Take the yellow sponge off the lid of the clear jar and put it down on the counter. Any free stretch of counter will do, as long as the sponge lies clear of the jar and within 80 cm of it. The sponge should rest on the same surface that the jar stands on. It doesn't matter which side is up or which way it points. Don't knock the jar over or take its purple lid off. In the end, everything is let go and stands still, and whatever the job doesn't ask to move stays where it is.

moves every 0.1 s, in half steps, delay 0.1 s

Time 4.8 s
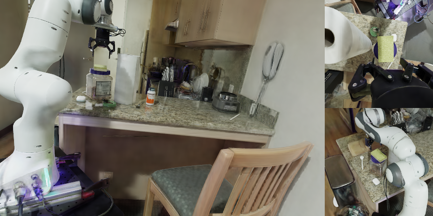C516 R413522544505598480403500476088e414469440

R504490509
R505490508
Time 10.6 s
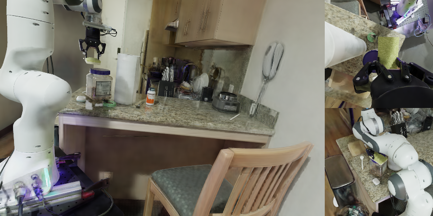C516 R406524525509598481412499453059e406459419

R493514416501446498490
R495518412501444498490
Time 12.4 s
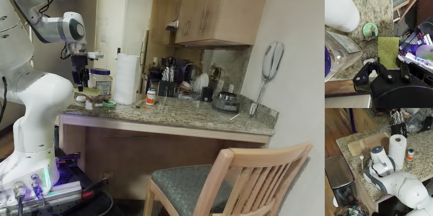C516 R411561490519598500501500400059e397460376

R509558501500486496490
R504538505499488497490
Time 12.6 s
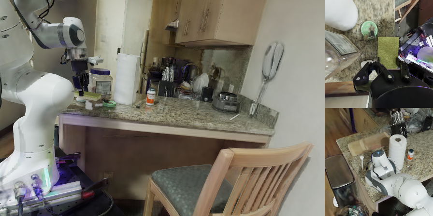C516 R411566489519598501503500400059e397459376

R502530508498488496490
R501526510498490496490
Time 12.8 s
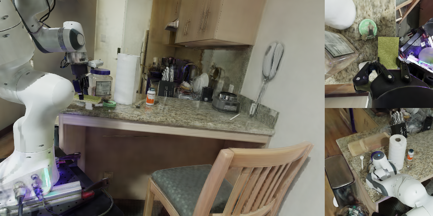C516 R412569489519598501503501400059e397459377

R501526510498490496490
R501526510499490497490
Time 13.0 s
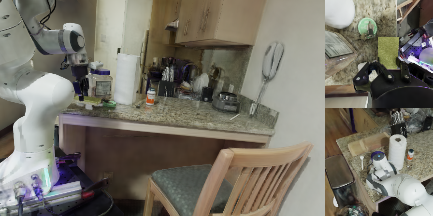C516 R412571489519598501504500400059e397459378

R501522510499490497490
R501520510499492495490
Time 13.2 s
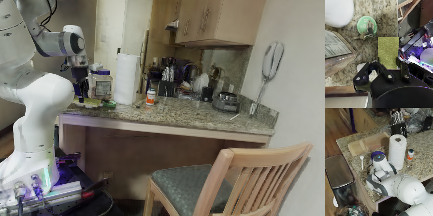C516 R412573489519598501504501400059e398459379

R501518510499492495490
R501518510499492495490
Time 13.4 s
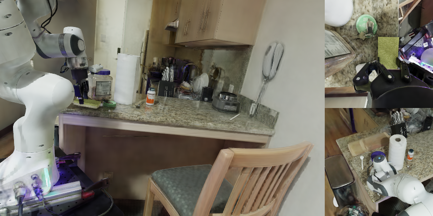C516 R412575489519598501505501400059e398458380

R501514510498494496490
R501510510498494496490
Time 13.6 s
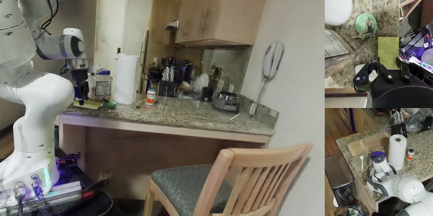C516 R412576489519598501505500400059e398458381

R500504512500494496490
R500502512500494496490
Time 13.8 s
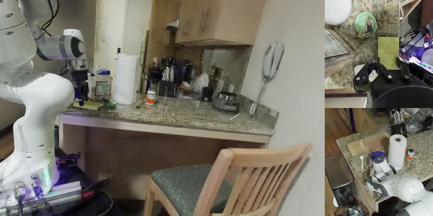C516 R412577489519598501506500400059e398458381

R501500510500494496490
R501500510499494495490
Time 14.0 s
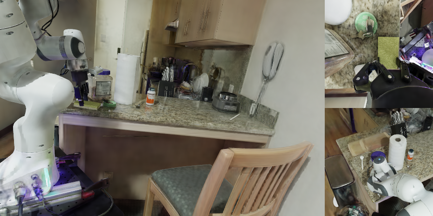C516 R412577489519598502506501400059e398458381

R499500509
R498500508
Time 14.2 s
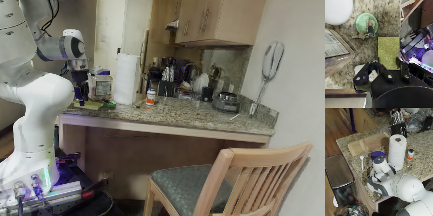C516 R413577489520598502507500400059e398458382

R495498509
R495496509
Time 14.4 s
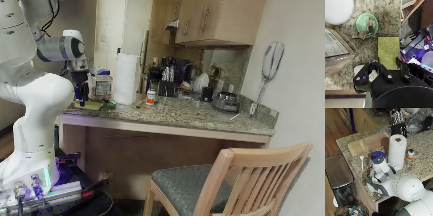C516 R413577489521598502508500400059e398458382

R496496507
R498498503
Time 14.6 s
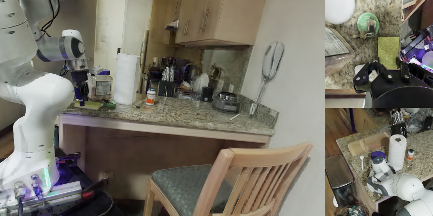C516 R412577490521598502508500400059e398458383

hold
hold
